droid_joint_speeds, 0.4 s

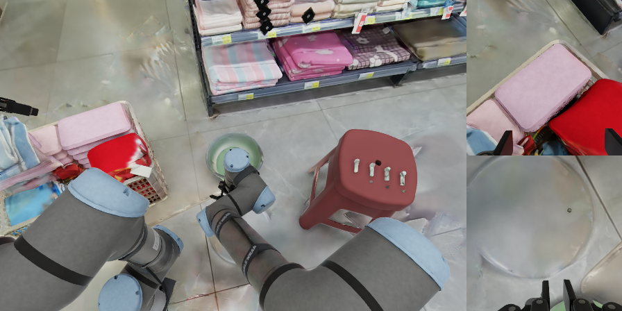R joints -40 -107 -118 -45 90 -129, 425 51 222, 0 0 -100, 2 100 0, 17. L joints -14 -88 -86 -89 62 74, 373 678 604, 48 0 -88, 0 -100 0, 87. Camera 87 -38 1171, 47 14 -87, 28 -96 0

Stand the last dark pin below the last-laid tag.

[0.22, -0.10, -0.15, 0.25, 0.00, 0.22, 0.80, 0.00, 0.00, 0.00, 0.00, 0.00, 0.00, 0.01]
